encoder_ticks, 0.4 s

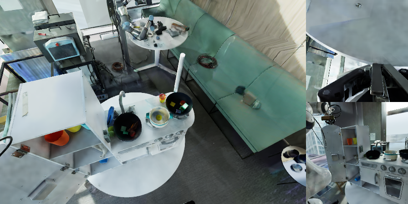R joints -88 -25 107 -61 32 115 -13, 559 492 868, 54 43 -72, -64 77 -2, 1. Camera 298 -18 1284, 53 -19 -82, -33 -94 0
1049,1766,3262,1352,2414,3357,1903,1

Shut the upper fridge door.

1264,1848,3135,1277,2283,3266,1987,0
